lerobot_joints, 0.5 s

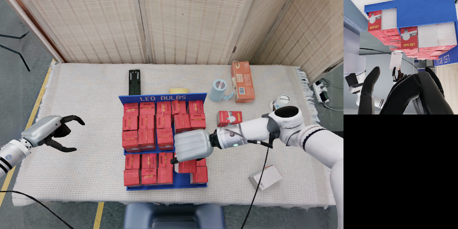R joints 88 -59 -14 -71 -133 72 41, 323 -52 253, -48 -1 -88, -15 99 7, 58, tips -35 89 124, -48 137 137, -41 83 78, -53 81 63, -67 76 50. L joints 0 -55 -72 -93 20 -22 46, 399 315 268, -11 -86 -50, 99 -14 2, 80, tips 33 78 133, 49 145 142, 41 79 82, 51 81 63, 66 81 50. Camera 217 -2 872, 40 0 -92, -1 -100 0
{"right_j1.pos": 88.1, "right_j2.pos": -59.3, "right_j3.pos": -14.3, "right_j4.pos": -71.4, "right_j5.pos": -132.9, "right_j6.pos": 72.4, "right_j7.pos": 40.8, "right_grip.pos": 57, "right_thumb_x.pos": -35.5, "right_thumb_y.pos": 88.8, "right_thumb_z.pos": 124.3, "right_index_x.pos": -48.4, "right_index_y.pos": 136.8, "right_index_z.pos": 136.5, "right_middle_x.pos": -40.6, "right_middle_y.pos": 82.7, "right_middle_z.pos": 78.1, "right_ring_x.pos": -53.5, "right_ring_y.pos": 80.9, "right_ring_z.pos": 63.3, "right_little_x.pos": -67.2, "right_little_y.pos": 76.0, "right_little_z.pos": 50.3, "left_j1.pos": -0.3, "left_j2.pos": -55.2, "left_j3.pos": -72.4, "left_j4.pos": -92.8, "left_j5.pos": 19.6, "left_j6.pos": -22.1, "left_j7.pos": 45.8, "left_grip.pos": 79, "left_thumb_x.pos": 33.1, "left_thumb_y.pos": 78.1, "left_thumb_z.pos": 132.7, "left_index_x.pos": 49.2, "left_index_y.pos": 145.0, "left_index_z.pos": 142.0, "left_middle_x.pos": 41.3, "left_middle_y.pos": 78.5, "left_middle_z.pos": 82.4, "left_ring_x.pos": 51.1, "left_ring_y.pos": 81.4, "left_ring_z.pos": 63.4, "left_little_x.pos": 65.7, "left_little_y.pos": 80.9, "left_little_z.pos": 50.2}

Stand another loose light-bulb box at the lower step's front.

{"right_j1.pos": 92.3, "right_j2.pos": -69.3, "right_j3.pos": -17.7, "right_j4.pos": -59.1, "right_j5.pos": -136.1, "right_j6.pos": 78.2, "right_j7.pos": 55.0, "right_grip.pos": 37, "right_thumb_x.pos": -35.7, "right_thumb_y.pos": 88.2, "right_thumb_z.pos": 124.8, "right_index_x.pos": -48.4, "right_index_y.pos": 137.1, "right_index_z.pos": 136.6, "right_middle_x.pos": -40.6, "right_middle_y.pos": 82.7, "right_middle_z.pos": 78.2, "right_ring_x.pos": -53.5, "right_ring_y.pos": 81.0, "right_ring_z.pos": 63.3, "right_little_x.pos": -67.2, "right_little_y.pos": 76.0, "right_little_z.pos": 50.2, "left_j1.pos": -0.3, "left_j2.pos": -55.2, "left_j3.pos": -72.4, "left_j4.pos": -92.8, "left_j5.pos": 19.6, "left_j6.pos": -22.1, "left_j7.pos": 45.8, "left_grip.pos": 86, "left_thumb_x.pos": 33.1, "left_thumb_y.pos": 78.3, "left_thumb_z.pos": 132.5, "left_index_x.pos": 49.3, "left_index_y.pos": 144.7, "left_index_z.pos": 142.0, "left_middle_x.pos": 41.3, "left_middle_y.pos": 78.5, "left_middle_z.pos": 82.4, "left_ring_x.pos": 51.2, "left_ring_y.pos": 81.4, "left_ring_z.pos": 63.4, "left_little_x.pos": 65.7, "left_little_y.pos": 80.9, "left_little_z.pos": 50.2}
